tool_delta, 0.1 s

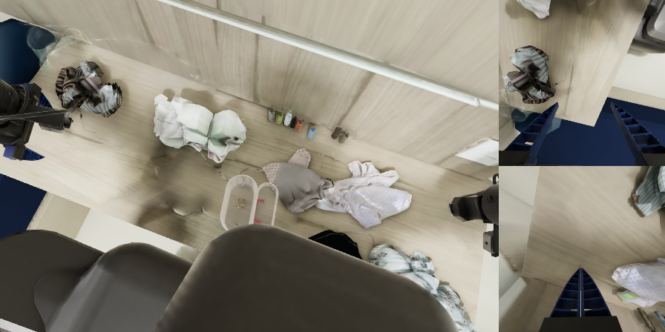R 517 864 128, -3 99 11, -98 0 -19, 1. L -474 738 274, 0 100 -1, -9 -1 -100, 101. Camera 906, 0 97 26, 100 0 0

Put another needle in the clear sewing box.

R494525487501501510499 L500500500500500500501
